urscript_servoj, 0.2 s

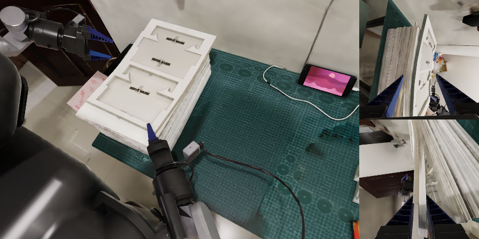R joints 20 -53 35 -134 -1 -8 23, 254 -40 189, 68 72 -12, -15 -3 -99, 27. L joints -21 65 -10 -82 127 62 78, 447 245 208, 43 -78 -45, 20 -40 89, 83. Camera 105 -329 798, 31 33 -89, 47 -87 -16
servoj([0.3501, -0.9301, 0.6085, -2.3382, -0.0216, -0.1411, 0.3972]) # right
rq_move(188) # right
servoj([-0.3623, 1.1416, -0.1794, -1.4233, 2.2103, 1.0785, 1.3588]) # left
rq_move(50) # left

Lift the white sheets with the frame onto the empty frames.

servoj([0.3030, -0.9952, 0.6064, -2.4836, -0.0357, 0.1158, 0.4125]) # right
rq_move(94) # right
servoj([-0.3391, 1.1663, -0.1639, -1.3947, 2.2267, 1.1205, 1.3774]) # left
rq_move(13) # left
